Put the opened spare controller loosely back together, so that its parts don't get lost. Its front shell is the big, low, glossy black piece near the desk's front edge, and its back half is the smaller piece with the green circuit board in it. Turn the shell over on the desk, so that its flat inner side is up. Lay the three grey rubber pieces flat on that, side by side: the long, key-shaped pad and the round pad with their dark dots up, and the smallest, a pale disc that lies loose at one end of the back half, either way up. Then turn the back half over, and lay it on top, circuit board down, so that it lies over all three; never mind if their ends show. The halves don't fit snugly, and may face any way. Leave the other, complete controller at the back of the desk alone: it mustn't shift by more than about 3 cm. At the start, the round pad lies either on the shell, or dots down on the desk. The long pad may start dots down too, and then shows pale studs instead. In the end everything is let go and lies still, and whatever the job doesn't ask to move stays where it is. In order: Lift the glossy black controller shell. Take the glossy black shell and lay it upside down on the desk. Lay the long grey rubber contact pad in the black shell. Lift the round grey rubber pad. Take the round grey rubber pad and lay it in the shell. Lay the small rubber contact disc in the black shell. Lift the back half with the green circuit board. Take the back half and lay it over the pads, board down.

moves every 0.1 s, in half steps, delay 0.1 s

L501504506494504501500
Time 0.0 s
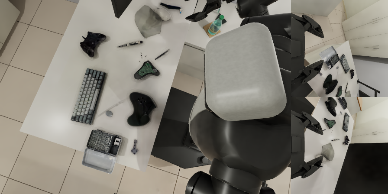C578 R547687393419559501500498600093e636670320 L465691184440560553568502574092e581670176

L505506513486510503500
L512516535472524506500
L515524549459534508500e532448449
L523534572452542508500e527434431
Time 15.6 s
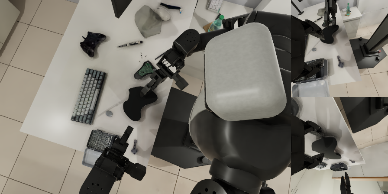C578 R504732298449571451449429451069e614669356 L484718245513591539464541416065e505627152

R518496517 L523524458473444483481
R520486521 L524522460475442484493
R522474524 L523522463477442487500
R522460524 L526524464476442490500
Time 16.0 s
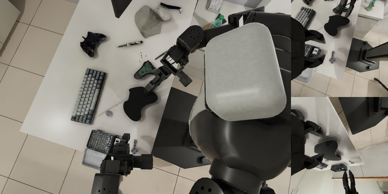C578 R509730303449571451449429451069e618665359 L485723236507596526510526404047e509625148

R522454524 L526522468477442492500
R515462519 L526520472480440492500
R508476514 L524522476481440494500
R503486505 L524524481482442496500e507556512
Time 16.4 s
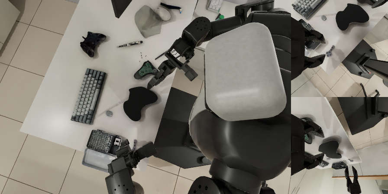C578 R513723306449571450449429451069e622660362 L487728228501599512554509416047e512627147

R500494504 L525526487483442498500e507576521
R498496501 L519526497488450499500
R496496502 L517528502491464500500
R496496500 L514524504495482498500
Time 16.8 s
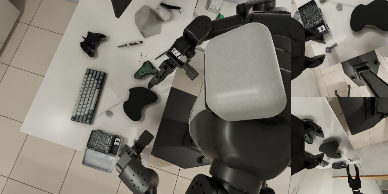C578 R513723306449571451449429451069e623660363 L489734224498600500581502441047e512638151

R496496500 L512518505499494498500
R496496502 L501508502
L504504503
L502500504
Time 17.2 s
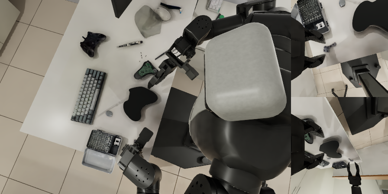C578 R513723307449571451449429451069e623660363 L490736225498600500582501443047e512642153

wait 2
L502502504502504499500
L501506502502506499500
L501508497500506500500
L502508499500506500500
